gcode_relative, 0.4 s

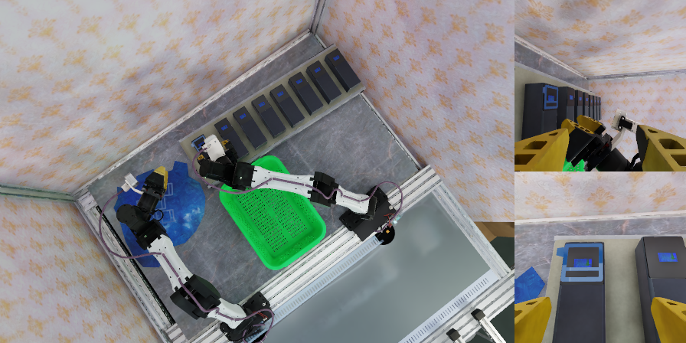R 524 -7 141, 73 -9 -68, -14 -99 -2, 77. L 560 166 233, 45 -89 -11, -6 -15 99, 52. Camera 241 35 1424, 10 -9 -99, -66 -75 0

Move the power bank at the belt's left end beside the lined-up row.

T1 G91 G1 X1.4 Y11.4 Z-4.8 A-0.1 B0.0 C-0.1 S77.2
T2 G91 G1 X1.5 Y2.6 Z-0.1 A-2.2 B0.5 C0.2 S51.9
